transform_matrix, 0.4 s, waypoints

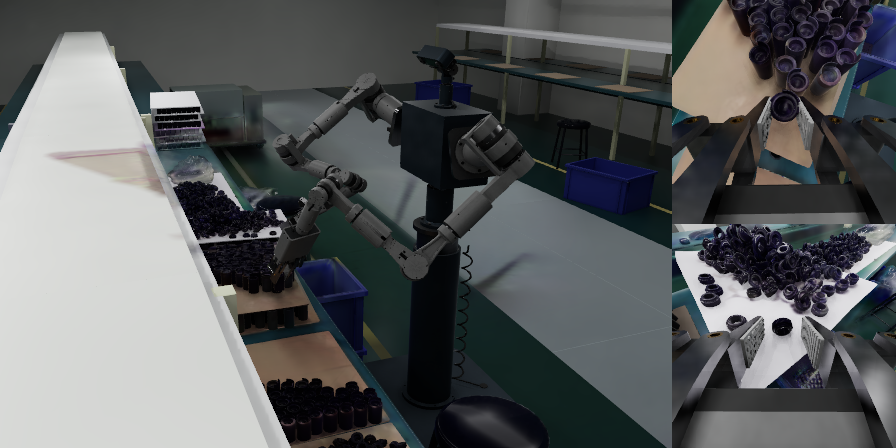R 371 -305 45, 58 -60 -54, -71 -70 1, 40. L 524 152 69, 18 -51 -84, -94 -33 0, 26. Camera 939 1736 817, -32 -88 -34, -94 34 0
right matrix: 0.389 -0.712 0.585 0.371 -0.380 -0.702 -0.602 -0.305 0.839 0.012 -0.543 0.045; gripper: 0.040
left matrix: 0.282 -0.942 0.180 0.524 -0.793 -0.335 -0.509 0.152 0.540 0.000 -0.842 0.069; gripper: 0.026

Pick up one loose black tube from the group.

right matrix: 0.580 -0.712 0.397 0.379 -0.581 -0.703 -0.411 -0.313 0.571 0.007 -0.821 0.049; gripper: 0.042
left matrix: 0.281 -0.942 0.184 0.524 -0.791 -0.336 -0.512 0.153 0.544 -0.001 -0.839 0.105; gripper: 0.020
